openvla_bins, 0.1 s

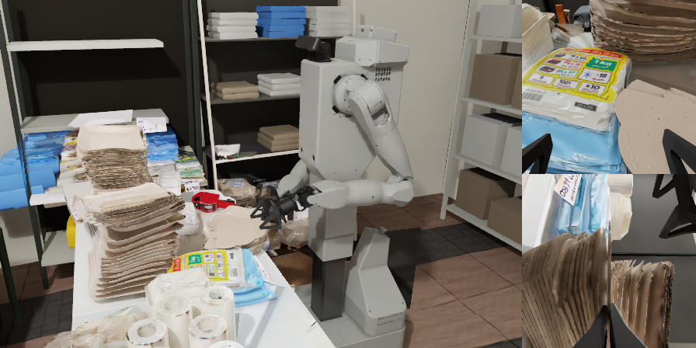R 11 191 1916, -37 33 -87, 0 -94 -35, 2. L -12 174 1693, -88 43 -21, -37 -32 87, 89. Camera 944, 0 -94 -34

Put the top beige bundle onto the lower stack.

129 127 127 128 128 128 0 128 128 128 128 128 128 252
